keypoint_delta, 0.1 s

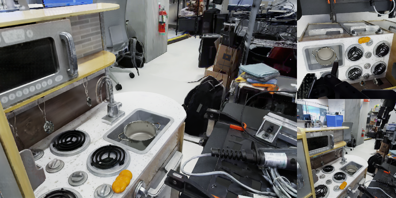R 137 33 520, -22 97 -14, -51 -24 -83, 84. Camera 488, 0 47 88, 100 0 0

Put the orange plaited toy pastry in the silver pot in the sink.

R473538480513499503488504520
